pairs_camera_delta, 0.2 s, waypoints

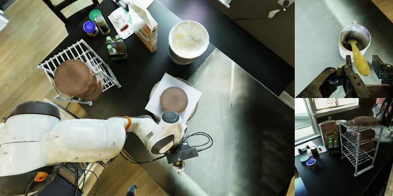R 160 314 778, 21 71 67, -96 28 0, 40. Camera 968, -4 -11 -99

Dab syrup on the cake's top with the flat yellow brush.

position x=+2 y=+0 z=+0 rotation rx=+0.0 ry=+0.0 rz=-0.1 grip=-40
